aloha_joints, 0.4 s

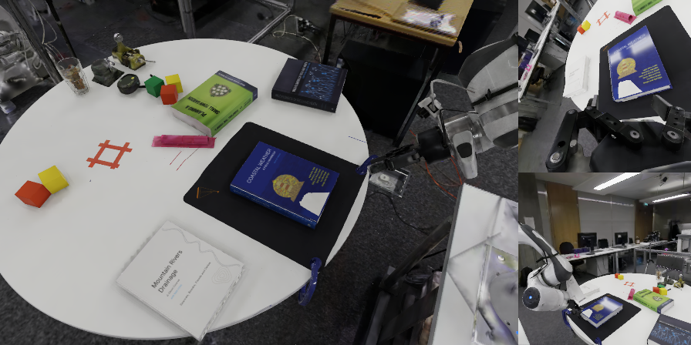R joints 3 -11 -32 -163 100 138 77, 418 -81 181, 73 41 -54, -1 -79 -62, 88. Camera 426 440 765, 29 -52 -80, -87 -49 0
[0.046, -0.189, -0.554, -2.849, 1.754, 2.416, 1.345, 1.00]

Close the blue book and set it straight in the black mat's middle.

[0.060, -0.191, -0.550, -2.857, 1.742, 2.445, 1.373, 1.00]
